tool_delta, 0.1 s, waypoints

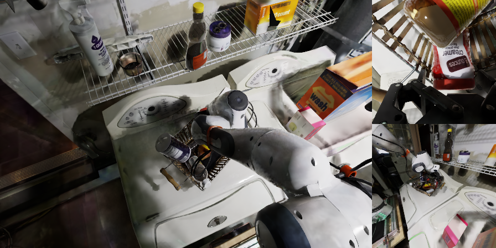R 102 802 505, -18 90 40, -96 -7 -26, 84. Camera 909, 0 87 50, 100 0 0

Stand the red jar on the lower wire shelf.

R493503510500500499500
